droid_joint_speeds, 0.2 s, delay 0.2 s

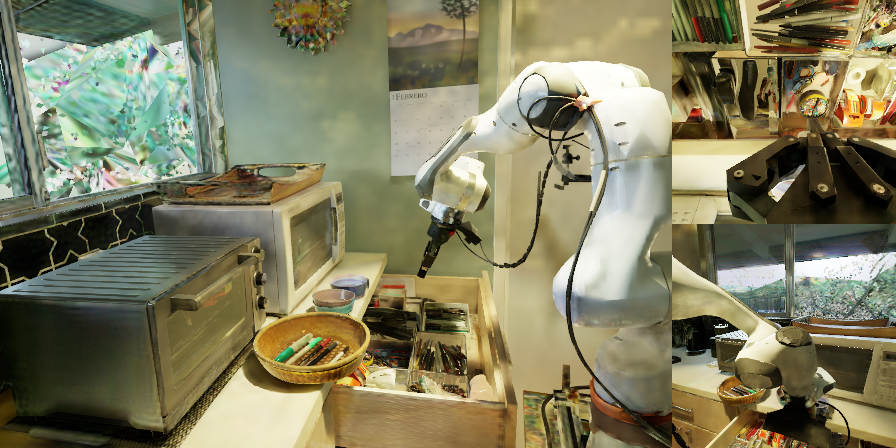R joints -66 11 14 -122 29 141 -81, 416 -446 313, 37 6 -93, -13 99 2, 0. Camera 190 756 741, 36 -90 -22, -93 -36 -5

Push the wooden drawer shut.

[-0.12, -0.08, -0.06, -0.13, 0.12, -0.03, -0.27, 1.00]
